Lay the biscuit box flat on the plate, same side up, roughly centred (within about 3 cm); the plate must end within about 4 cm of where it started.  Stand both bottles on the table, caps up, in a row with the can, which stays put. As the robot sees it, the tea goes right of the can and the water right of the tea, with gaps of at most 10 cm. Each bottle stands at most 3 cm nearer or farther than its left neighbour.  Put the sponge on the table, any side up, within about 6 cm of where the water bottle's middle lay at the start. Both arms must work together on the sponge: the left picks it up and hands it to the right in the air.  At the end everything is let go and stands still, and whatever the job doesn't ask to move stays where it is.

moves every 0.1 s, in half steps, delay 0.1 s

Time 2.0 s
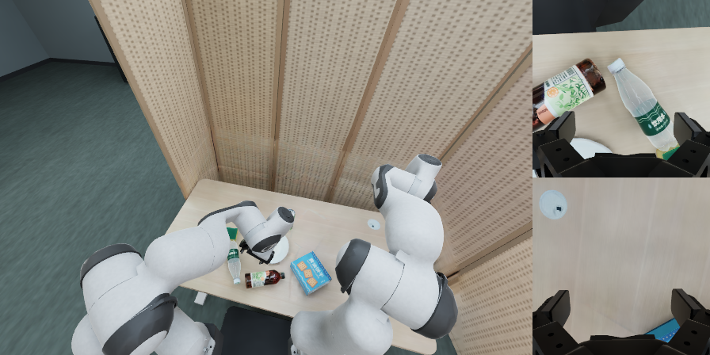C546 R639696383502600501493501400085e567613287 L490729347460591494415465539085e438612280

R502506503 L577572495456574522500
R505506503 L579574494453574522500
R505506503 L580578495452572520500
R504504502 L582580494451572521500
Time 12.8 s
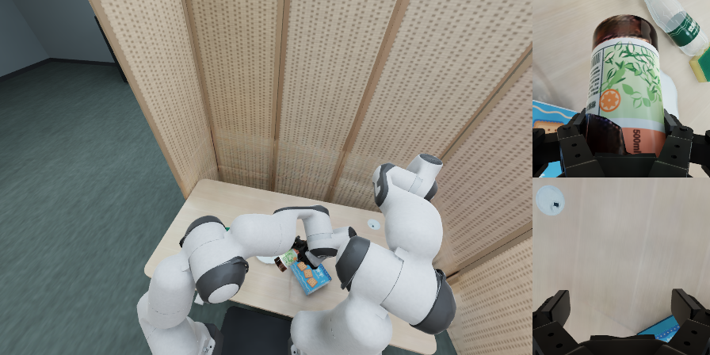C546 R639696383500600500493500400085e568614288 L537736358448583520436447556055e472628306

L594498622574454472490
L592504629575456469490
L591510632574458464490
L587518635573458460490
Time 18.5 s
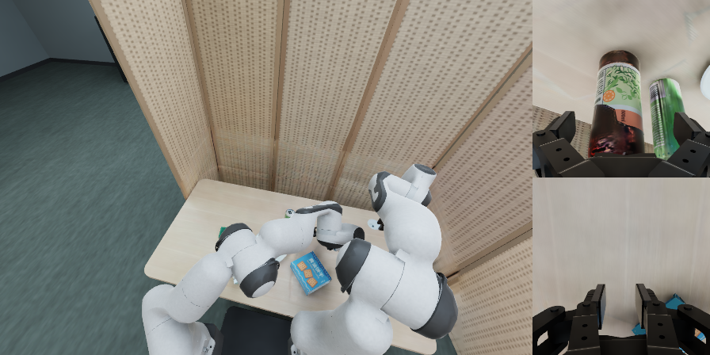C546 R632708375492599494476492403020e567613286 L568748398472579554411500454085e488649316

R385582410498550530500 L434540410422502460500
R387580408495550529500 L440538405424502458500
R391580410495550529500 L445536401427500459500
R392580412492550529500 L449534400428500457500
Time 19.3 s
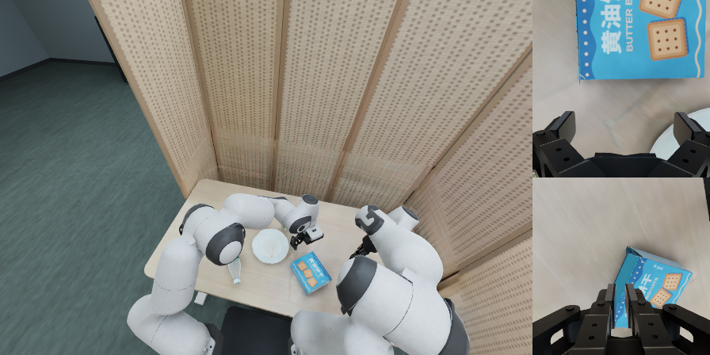C546 R602736349463592490439467428010e565612275 L553758376504599484410497456085e464637328

R395578419483548526500 L499504473487496487500
R397578421481548525500 L506502482494496492500
R400580421480548526500 L508502484497496492500
R422566440483538521500 L506502488497496492500
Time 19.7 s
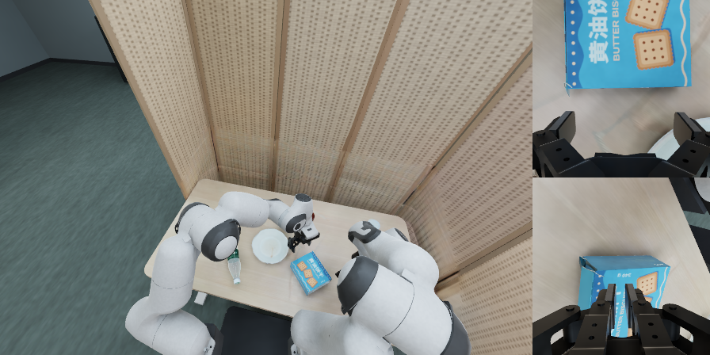C546 R586749336450586489430452448010e565612275 L551759373508597478410498456085e461637330

R444554455487530516500 L503504490497496492500
R473534478492520509500 L499504493498496494500
R489518496497514505500 L496502495
R498510504501510504500 L494500499
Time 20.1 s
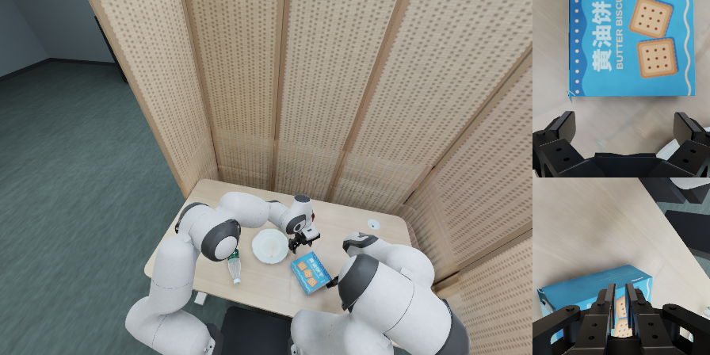C546 R577756328443581489427444460010e566612276 L552759372511597477411499455085e461637329

R501506507501508504500 L492496503
R501506507501508504500 L495496504
R502506506501506504500 L497496502
R502506503
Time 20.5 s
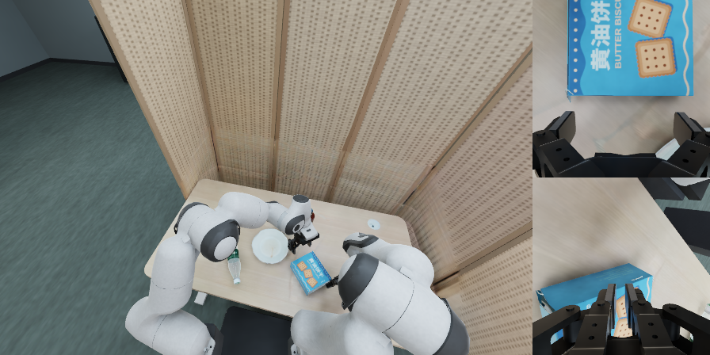C546 R577756329442581490427443462010e566612277 L552759372512597477411500454085e461636329

R504506502
R502504503
R504502505
R502500503
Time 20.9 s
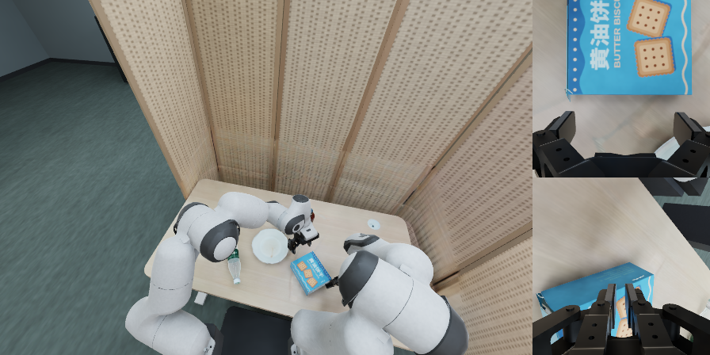C546 R577757329441580491427442465010e566612278 L551759372512597477411500454085e461636329

hold
hold
hold
hold
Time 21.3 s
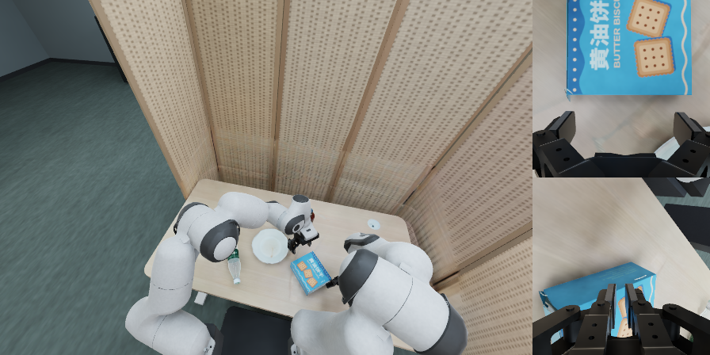C546 R578757329441580491427442463010e567612279 L551759372512597477411500454085e461636329

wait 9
R496502498 L500506500
R494508499 L499512498
R488530494 L495536494
R483552491 L493556491
R486552488 L494554492
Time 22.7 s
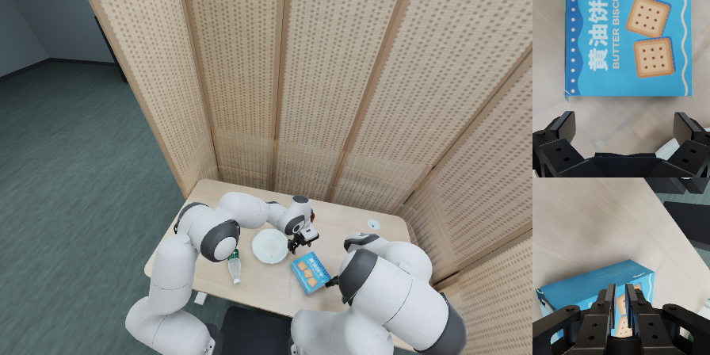C546 R576758330440580492428442463010e567612280 L551761371512597477411500454085e461637329

R489562486 L495556494
R493560491496496495500 L499552498
R493556495498496494500 L501546502
R495552497498496494500 L501542502
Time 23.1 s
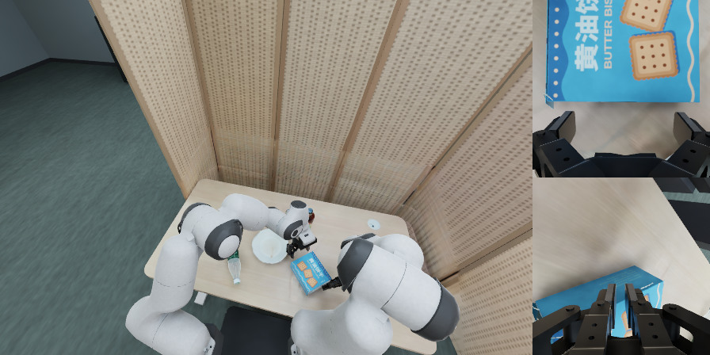C546 R574764328439579493428441463010e568614287 L550768370512596476411499454085e462639331

R498544497 L502536503
R500538497 L501530504
R503528500 L501522507
R504526502 L501520507
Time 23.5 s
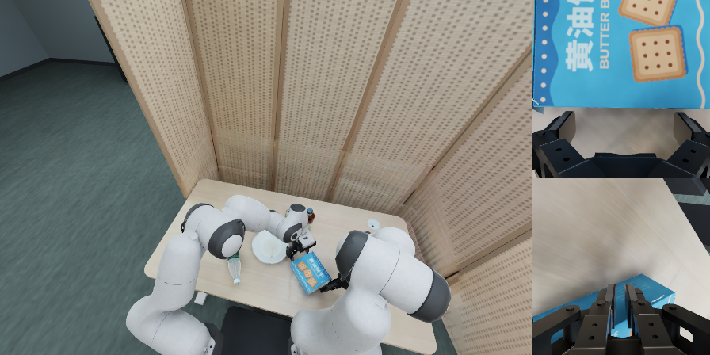C546 R573769327439579492428441463010e569615293 L551773369512596475411499454085e464642333

R505526503 L502520509
R504528505 L502522509
R504530502 L502522509
R504526502 L502518509
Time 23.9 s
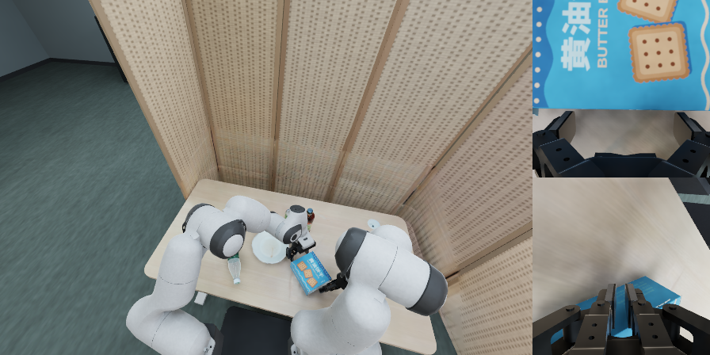C546 R572771327439579492428441463010e570616296 L551775369513596475412499453085e464643333

R507520502 L502514509
R508516504 L503510510
R508512504 L501506512
R508510504 L501506512
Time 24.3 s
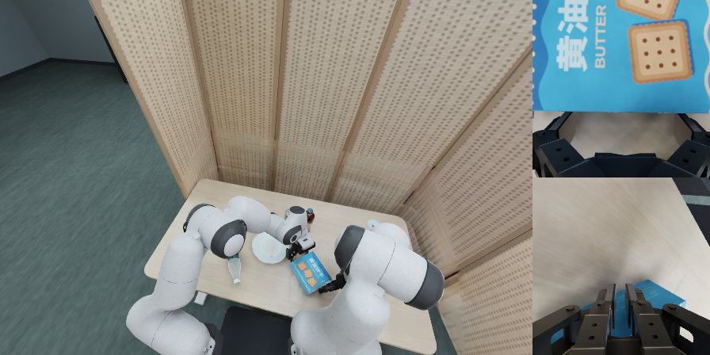C546 R572773327439579492428441463010e570617298 L551777368513596475412499453085e465644334

R507510502 L501506512
R505510503 L501506512
R504508502 L503504508
R504506499 L504504505
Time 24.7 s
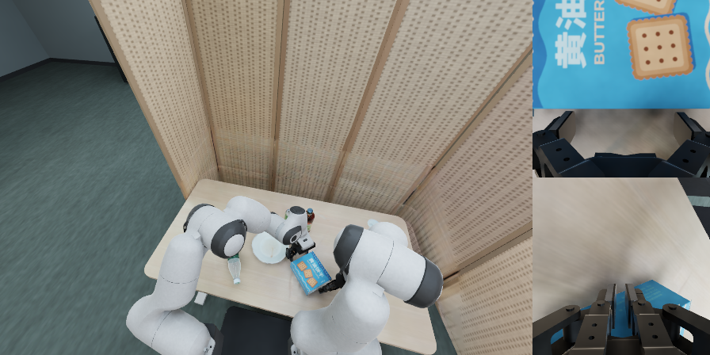C546 R572774328441580491427443462010e570617299 L550777369512596476411500455085e465644334

R504502499 L502502503
hold
hold
hold
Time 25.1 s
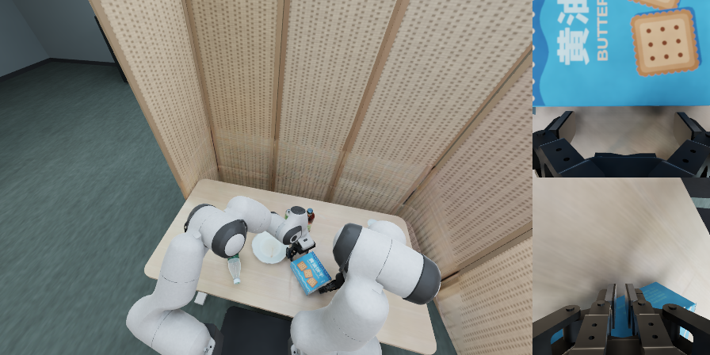C546 R573775328442581491427443463010e570618300 L551778370512597477411500455085e465644334

hold
R497496500
R497496500
R497496500
R497496500
R497496500
R497496500
R497496500
R497496500
R497496500
R497496500
R497496500
R495496507 L502498493
R492496512 L506498488
R489496519 L509498480
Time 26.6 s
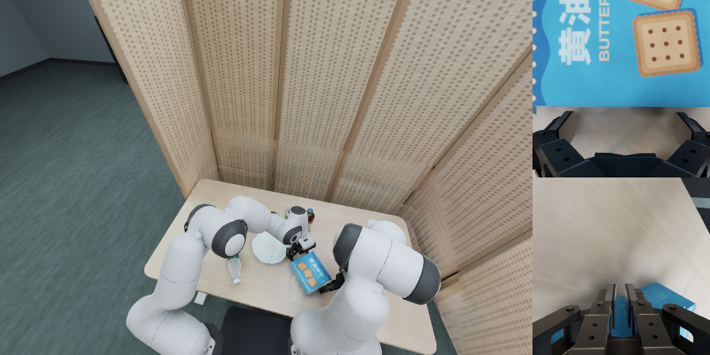C546 R573775328442581490427443462010e570618300 L551778370512597477411500454085e465645334

R487496526 L511498476
R488492533 L514500466
R489488537 L516500459
R489484544 L522502447
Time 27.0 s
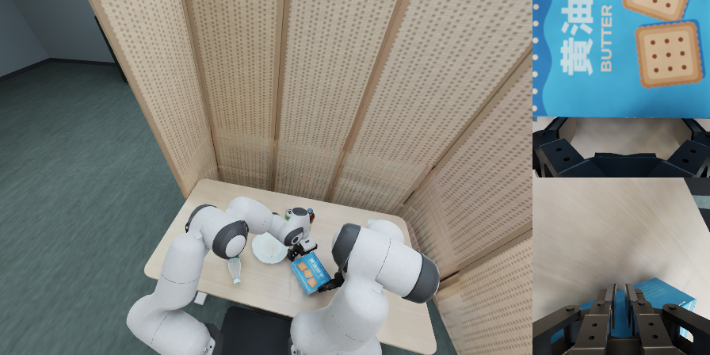C546 R572775329442581490428443461010e570618301 L552778368511597477411500455085e466644334

R487480551 L526502436
R487480548 L524502437
R487480548 L524502437
R484474548 L526494439
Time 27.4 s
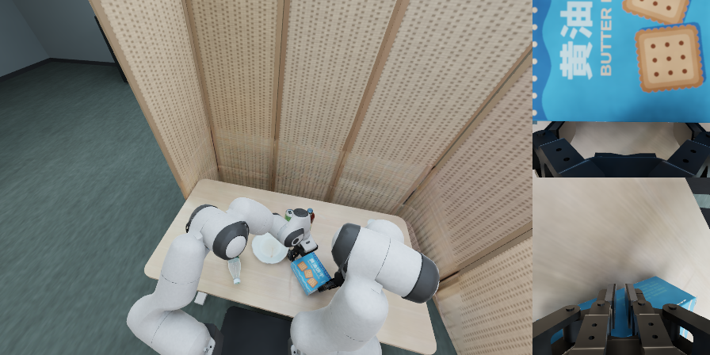C546 R572774329442581490427443461010e569618301 L553778368511597479411500455085e466644333

R483468546 L527486440
R483452546 L527472440
R485438545 L527458440
R484418544 L527438440
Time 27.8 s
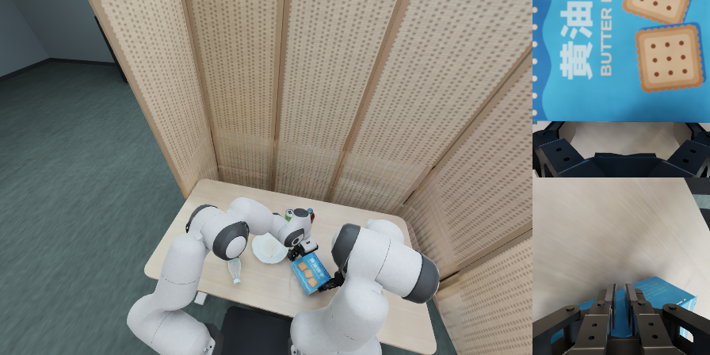C546 R572774329442581489427443462010e569617299 L553777368511597479411500455085e466644333

R483404539502504503500 L524424437493498498500
R482402535504506505500 L522422434492498499500
R481406531505506503500 L522424431489498499500
R480422526505506503500 L521440427488498497500
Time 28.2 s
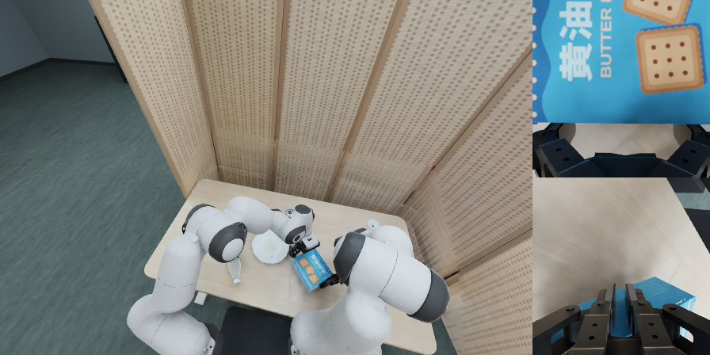C546 R573766331442581488428442462010e568614291 L553769370510598482411501455085e465640330

R483436524504506502500 L522456424486498496500
R483452524503506500500 L523474423485498497500
R485462522501506502500 L523484423485498497500
R485468522 L523488423483496495500
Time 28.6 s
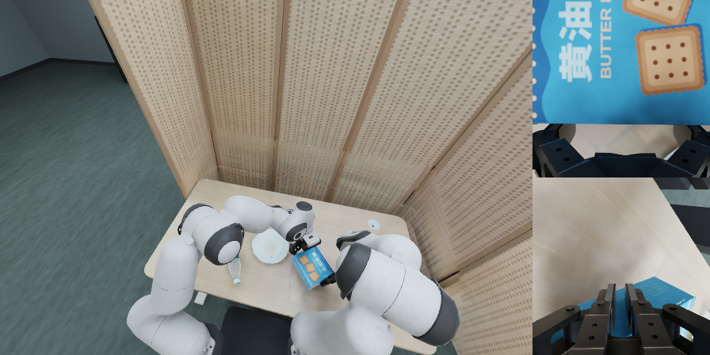C546 R572761331442580489428442461010e566613284 L553764370510598484410501455085e464637327

R486470524 L526490423483496495500
R487470526 L526488423483496495500
R487470526 L527488425483496495500
R487470526 L527486425483498495500
R487470526 L527486425485498494500
R484462531 L524480427485498494500
R479454535 L519472431485498494500
R463432547 L504450443485498494500
R449412558 L490428455485498494500
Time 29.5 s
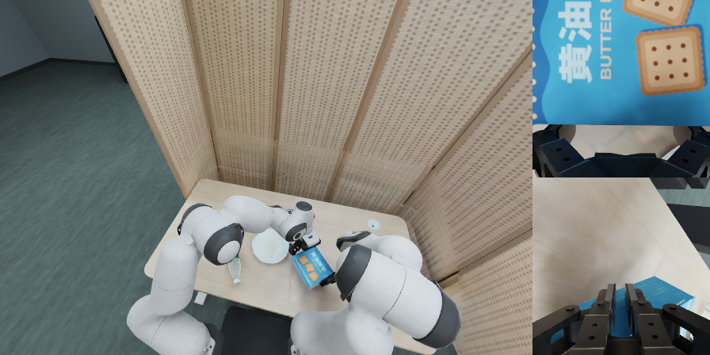C546 R571760331441580489428442462010e566612282 L552763370509598483411501455085e463636327

R426390577 L466406473485498494500
R408376590 L449392487485500494500
R391380601 L435398498485500494500
R381390607503504498500 L424410504487500493500
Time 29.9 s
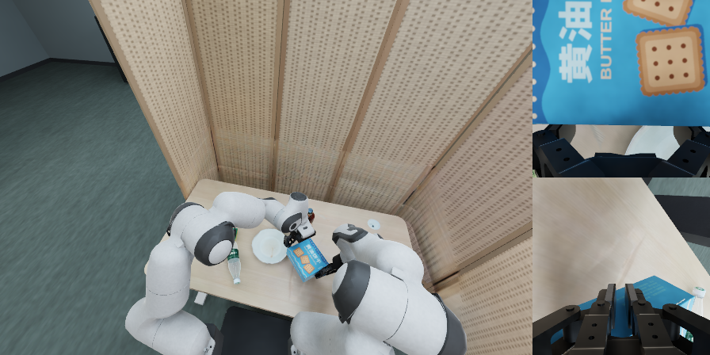C546 R563749338441580489429441462010e562611274 L544753377509598483411500454085e457631325

R371420615504506499500 L418442509487502493500
R368444617503506500500 L413468513485502491500
R371478620503508500500 L417500512484502492500
R376502624502508499500 L423522512485502491500
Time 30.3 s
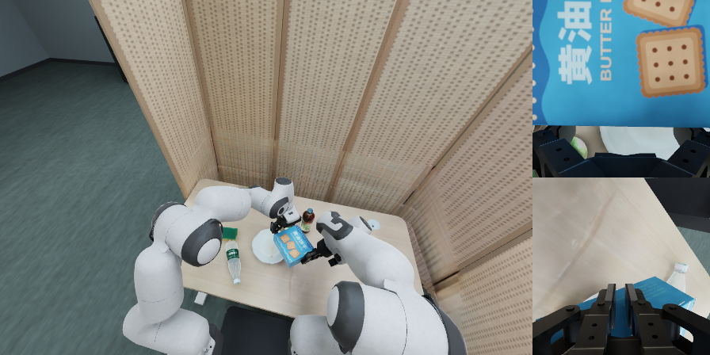C546 R546739350441580489429442461010e559611269 L527744389508598483411500454085e450626322

R389538621499508498500 L435546508485500491500
R398564619499506498500 L448564505485502491500
R413588615497508500500 L464586500487502490500
R422602610499506498500 L476600496487502490500
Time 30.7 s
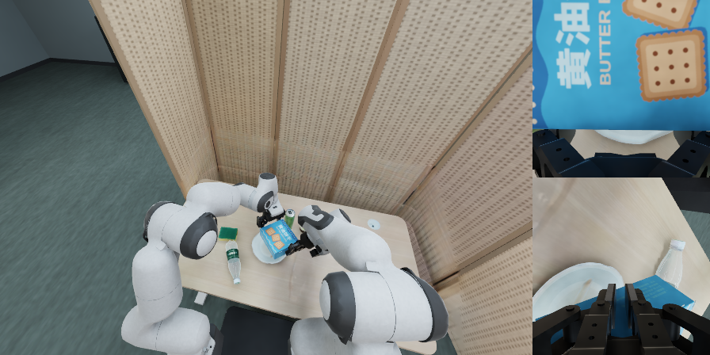C546 R530742360441580490428442461010e557612279 L510749398508598482412499453085e445628325

R437602601 L493600485488504492500
R449596594 L507592477489504493500
R461580587504506499500 L522576470489506493500
R469566580506506501500 L531562465489506493500
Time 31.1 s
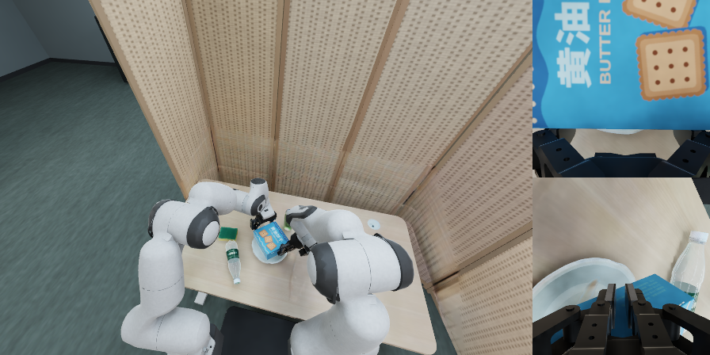C546 R523757365442580487428442463010e554615297 L503764403510598482412500452085e444634333

R474548577508506501500 L536546461491506495500
R476536575508506501500 L538536457491506495500
R476522573510506503500 L538526455491506495500
R476512573510506503500 L537518453489506496500
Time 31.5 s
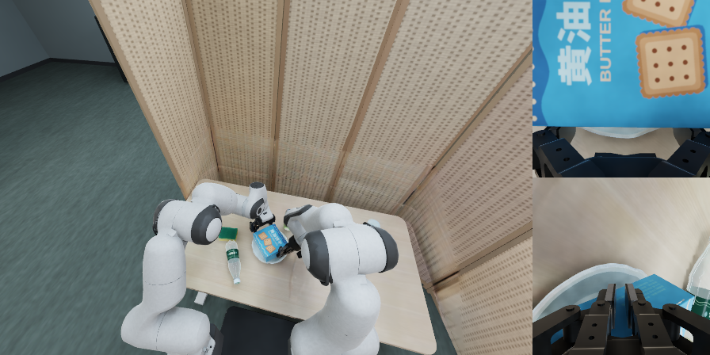C546 R522765366442580487427442464010e553619306 L502772404510598482412500452085e444638337

R475504571510506503500 L537512453489506496500
R475498571510506503500 L537506453489506496500
R475496571508506501500 L537506453489506496500
R476494570508506501500 L538504452489506496500
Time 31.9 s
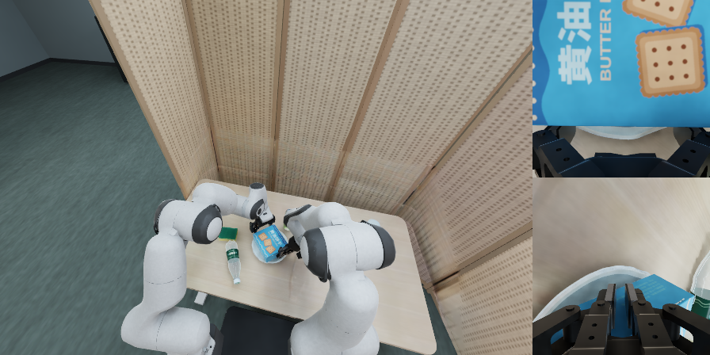C546 R522767366442580487428442464010e552620308 L502773404511598481412500452085e445638338

R476496570508506501500 L537506450489506496500
R475496568508506501500 L537506450489506496500
R475496568508506501500 L537506450489506496500
R475496568508506501500 L537506450489506496500
R477498561508506501500 L534506456489506496500
R481498556508506501500 L530506461489506496500
R487504538508506501500 L521506475489506496500
R495510522508506501500 L511504489489506496500
R501514504508506501500 L502504503489506496500
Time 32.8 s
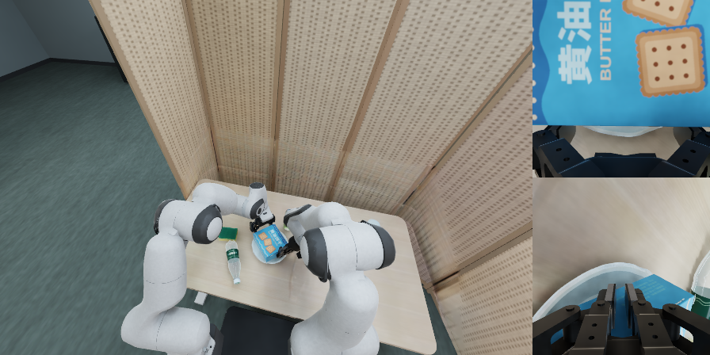C546 R522767367442580488427442463010e552620308 L502773405511598482412501452085e445639338

R509520485506504501500 L492502516490506497500
R512518480 L491500520492506496500
R512516480 L489502521492504496500
R517502486 L491492515493504495500
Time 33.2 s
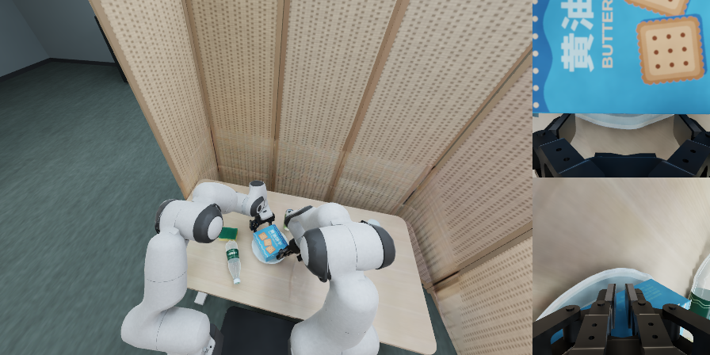C546 R522768365440580490428441463010e552620308 L501772407510597479412499453085e445640339

R521488494 L493482511495504497500
R530452499 L495450509495504497500
R540418502 L493420508496504495500
R540382499503500498500 L482392504496504495500
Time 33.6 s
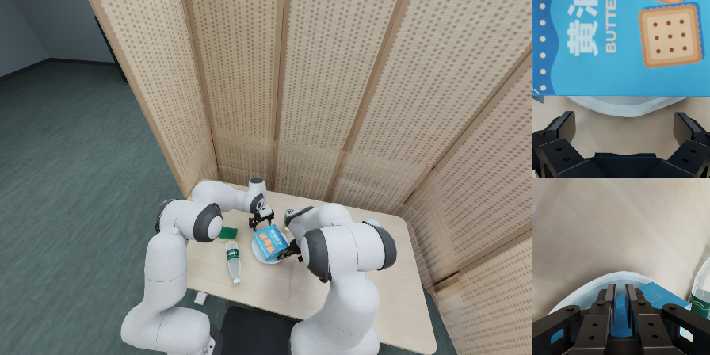C546 R524767365441580490428442462010e553619306 L501770410510597479412499453085e444640339

R538358496503500498500 L472374497496502495500
R510360487518484496540 L436380474499500496500
R487372480531470494540 L406396452500500497500
R463412473541454488540 L379414430502498496500
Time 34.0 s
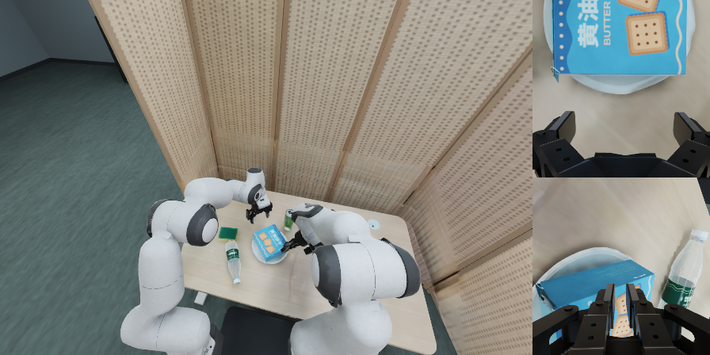C546 R527749367441580492431444454018e556614291 L495754413507598481412498453085e442633332

R449450471549442484540 L364428411502498496500
R444484471554434481540 L359432405503496498500
R447506475555432479537 L359432405506496498500
R449516481552430479525 L361432408509496498500
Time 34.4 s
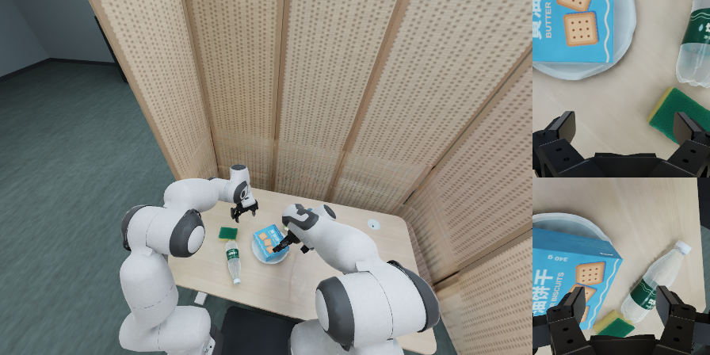C546 R518739365446584496447462424066e555611277 L475743406506598483412497452085e436622318

R450516486554430481513 L362432413509496498500
R449516490551428480500 L365434416510496497500
R447516491551428480500 L367434416510494497500
R444518491549428479500 L367436416510494497500
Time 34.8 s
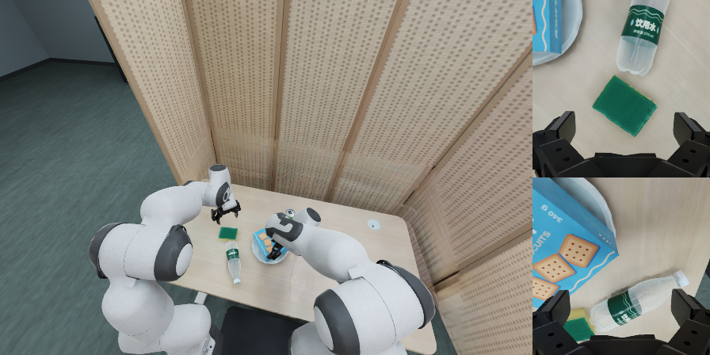C546 R509742363455589500479489403085e553611274 L453733397503599488414496450085e434614300

R445522492548428480500 L369436415510496497500
R445526492545426477500 L372436412509496498500
R445530495543426476500 L373436414509496498500
R445536498541424475500 L402450425508498497500
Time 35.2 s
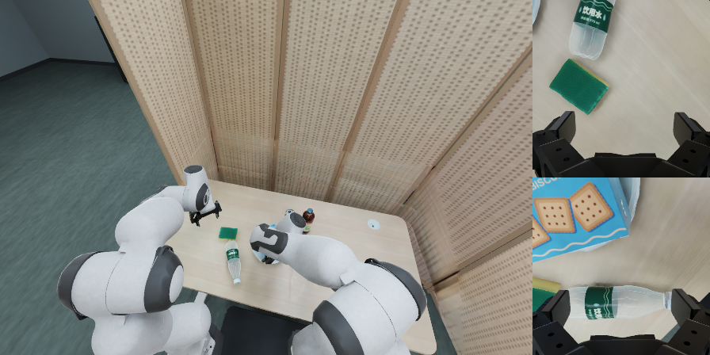C546 R499743361462592506518514403085e551611274 L432723388500600494416497446085e434611284

R444542501539424472500 L429464439505500496500
R444544503538422470500 L464484455
R440544504535422470500 L488498469
R435542505532422470500 L500506477
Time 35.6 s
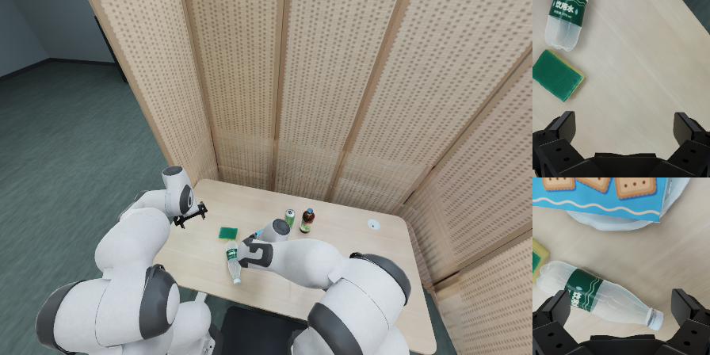C546 R491746359470595512557528422085e548612277 L420717382500600497417499444085e435611273

R432540508532422470500 L502508480
R428538509530422471500 L502506480
R425538508526424472500 L501506482
R423538510523426471500 L502504483
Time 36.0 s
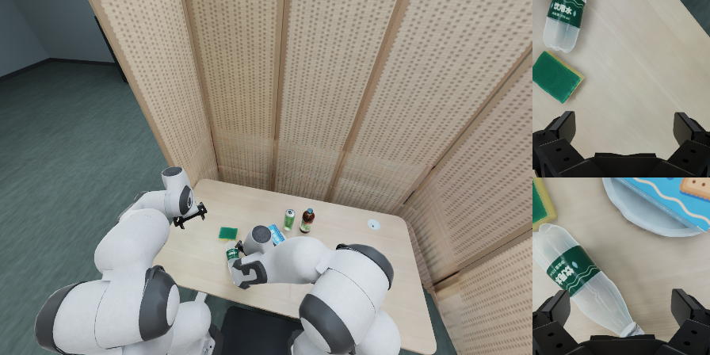C546 R482750357481597518588525460085e544613283 L420717382500600497416499445085e435611273

R423536512522426473500 L503500488
R420536512519426472500 L504496492
R422536511516426469500 L505496496
R433532509510442474500 L506496498
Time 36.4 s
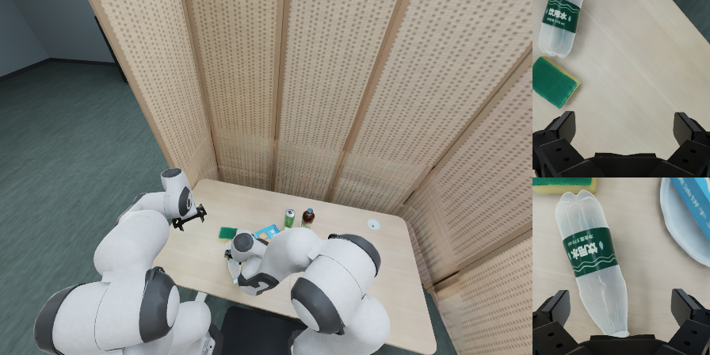C546 R473753357488596524599512503085e541614290 L420718380501600496416498446085e435611272

R443526509507458479500 L506498501
R462520510504476489500 L504500502
R477516510502486493500 L502502503
R489514511500492497500
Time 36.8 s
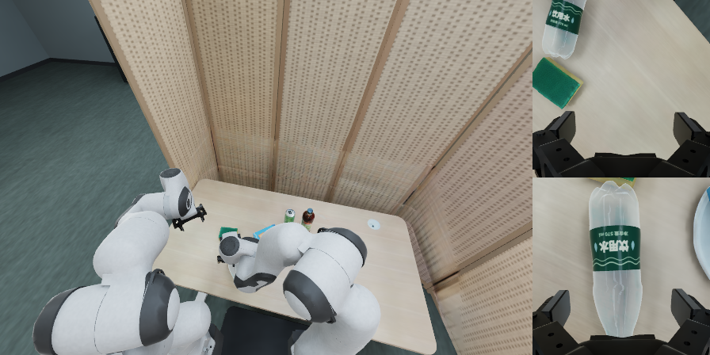C546 R466755356492596526597501523085e537616294 L420717379502600496416500446085e436612271

R492514512
R492512512
R490512510
R491512507
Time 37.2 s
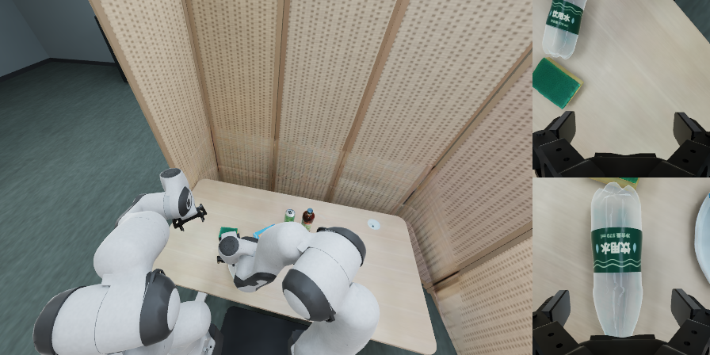C546 R466755357493596527597500525085e537617295 L420717379502600496416500446085e436612271

R494510505
R495508504
hold
hold
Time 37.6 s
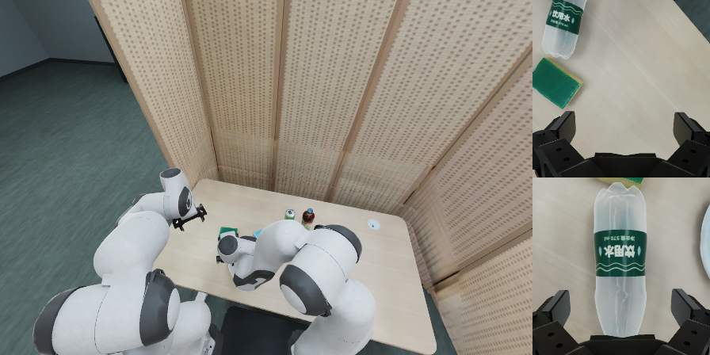C546 R465757358493596526596500527085e536618297 L420717379502600496416500446085e436612271

R502496499
R503494498
R503494498
R503494498
R503494498
R503494498
R503496498
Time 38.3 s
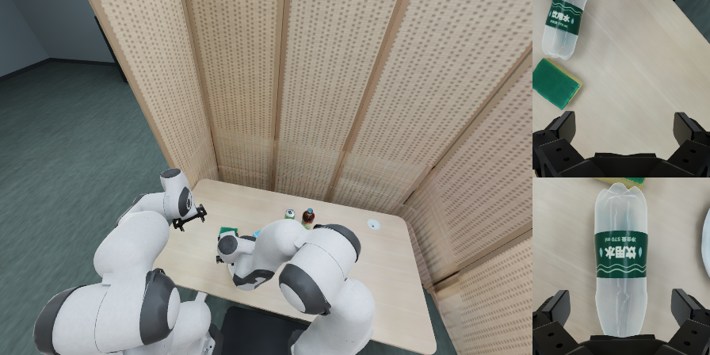C546 R464757358493596526596500527085e535618298 L420718379502600496416499446085e436612271

R503496498
R503494498
R503496498
R503496498
R503496498
R503496498
R503496498
R503498498
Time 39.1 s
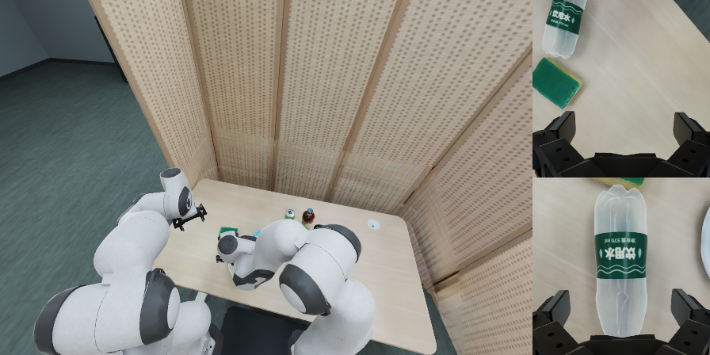C546 R464757358492596526597500526085e535618297 L420717380502600496416500446085e436612271

R503500498
hold
hold
hold
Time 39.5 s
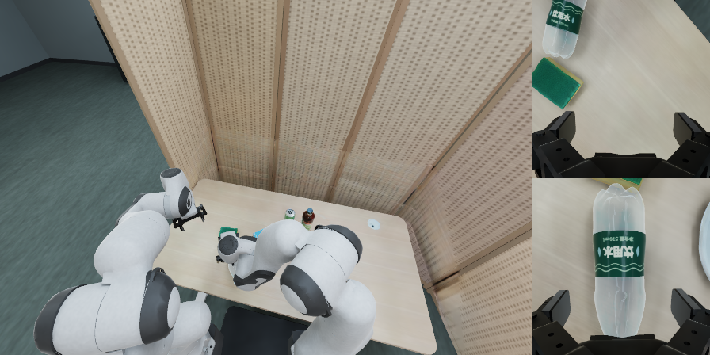C546 R465757358493596526597500526085e536618297 L420717380502600496416500446085e435612271

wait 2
R497510502
R498520504
R496544511
R492566516
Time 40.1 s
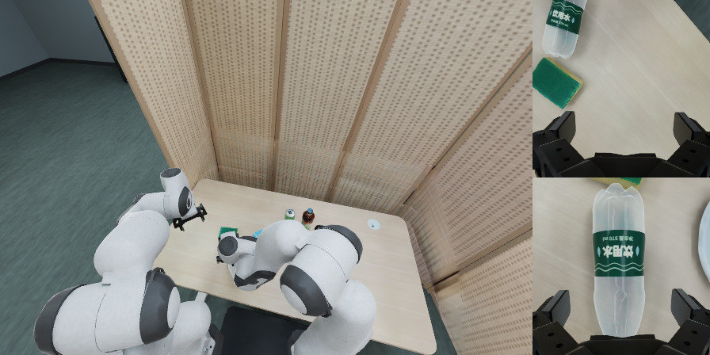C546 R465757358493596527596500526085e536618297 L420717380502600496416500446085e435612271

R490572516
R481580518
R475576520
R471568521
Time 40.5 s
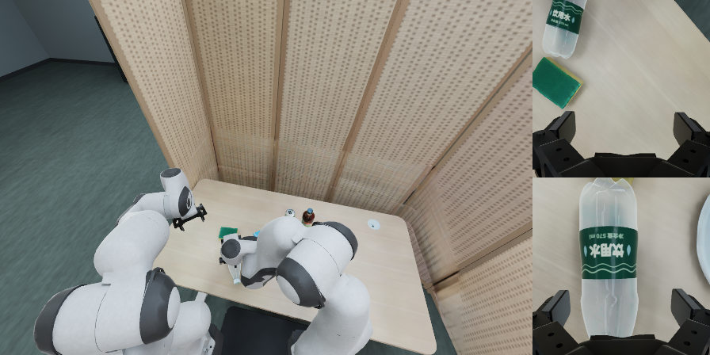C546 R468763359493596528597499526085e534620302 L420717380502600496416500446085e435612271

R471562521
R472554520
R475548517
R477540513
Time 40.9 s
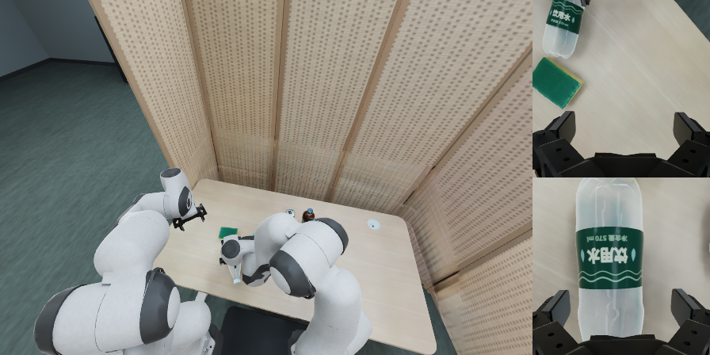C546 R466768360493596527597500526085e531623306 L420717380502600496416500446085e435612271

R477538513
R480540513
R478542515
R480540513
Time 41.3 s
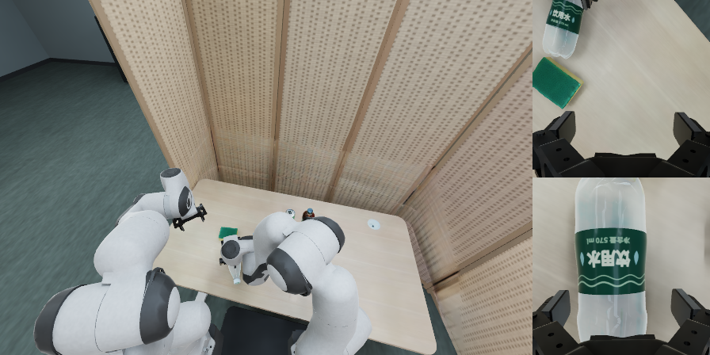C546 R466770361493596527597500526085e529624308 L420717380502600496416500446085e435612271

R480538513
R480532511
R480528511
R482526509
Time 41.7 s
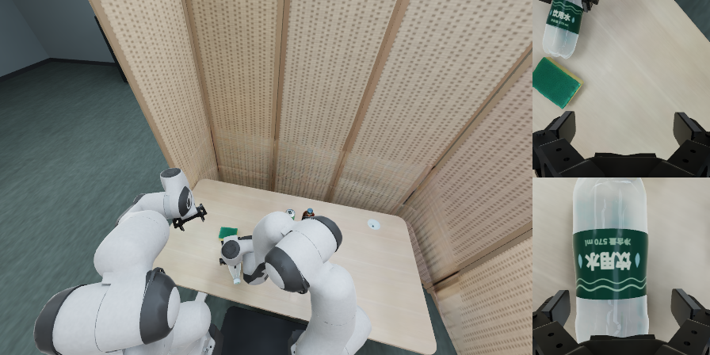C546 R466772362493596527597500526085e528626309 L420717380502600496416500446085e435612271

R482526509
R485526507
R488522504
R494514502
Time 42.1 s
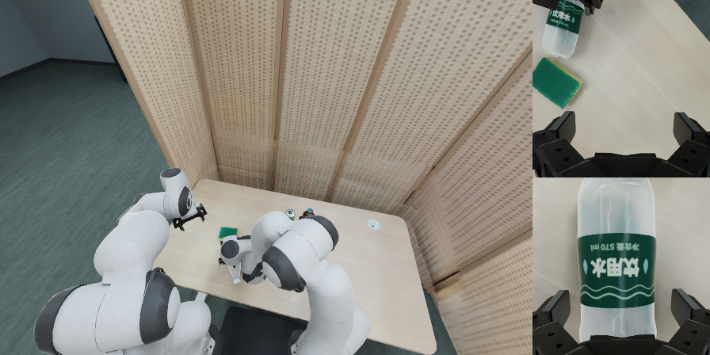C546 R464774362493596526597500526085e526627311 L420717380502600496416500446085e435612271

R497504502
R501496502
R503490500
R504490499
